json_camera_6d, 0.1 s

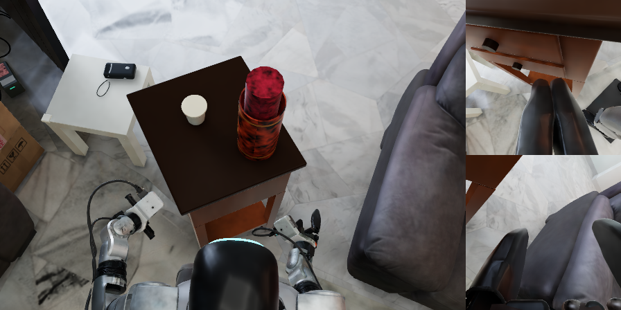R 209 174 1138, 27 -61 74, 61 -49 -62, 55. L -202 133 1097, 39 -28 88, 66 75 -6, 0. Camera 1780, 0 -40 -92
{"right": {"position": [0.209, 0.174, 1.138], "rotation": [-0.742, -0.624, -0.244, 0.614, -0.487, -0.621], "gripper": 0.055}, "left": {"position": [-0.202, 0.133, 1.097], "rotation": [0.639, -0.602, -0.479, 0.662, 0.748, -0.057], "gripper": 0.000}}

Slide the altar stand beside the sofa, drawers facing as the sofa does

{"right": {"position": [0.202, 0.161, 1.130], "rotation": [-0.818, -0.528, -0.228, 0.522, -0.515, -0.680], "gripper": 0.054}, "left": {"position": [-0.204, 0.127, 1.092], "rotation": [0.635, -0.593, -0.495, 0.662, 0.748, -0.046], "gripper": 0.000}}
